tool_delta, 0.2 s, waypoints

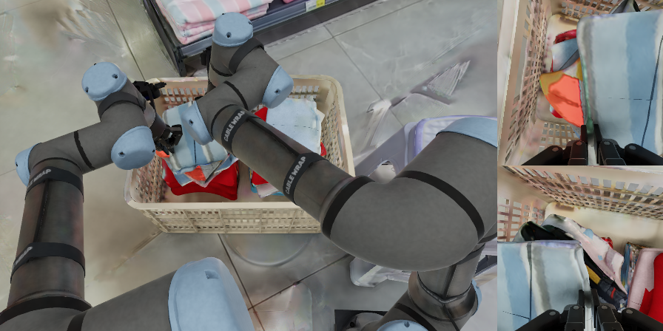R -89 817 496, -18 98 -4, 96 18 21, 11. L -215 819 401, 17 99 4, 96 -17 20, 10. Camera 1164, -1 92 40, 100 1 0

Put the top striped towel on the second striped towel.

R501501483499500500489 L497502485500499500490
